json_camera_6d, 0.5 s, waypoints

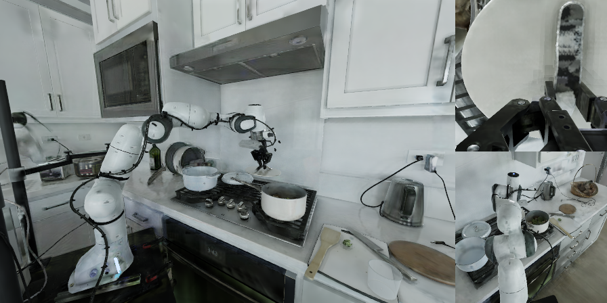R 200 84 959, 18 93 32, -62 -14 77, 23. Camera 459, -1 -99 -16
{"arm": {"position": [0.200, 0.084, 0.959], "rotation": [-0.763, 0.342, -0.548, -0.619, -0.145, 0.772], "gripper": 0.023}}

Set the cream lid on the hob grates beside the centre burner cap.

{"arm": {"position": [0.183, 0.120, 1.036], "rotation": [-0.766, 0.351, -0.538, -0.608, -0.124, 0.784], "gripper": 0.000}}
